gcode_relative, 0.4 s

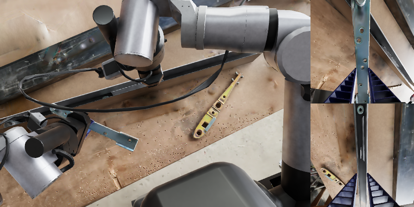R 402 -75 177, 0 0 -100, 100 -10 0, 24. L 333 138 130, 27 -25 -93, 64 -68 37, 26. Camera 189 -1 891, 17 -7 -98, -38 -92 0

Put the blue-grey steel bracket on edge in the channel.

T1 G91 G1 X0.0 Y0.0 Z0.0 A0.0 B0.0 C0.0 S24.4
T2 G91 G1 X0.7 Y-118.5 Z43.5 A-16.4 B-13.8 C-11.2 S0.2
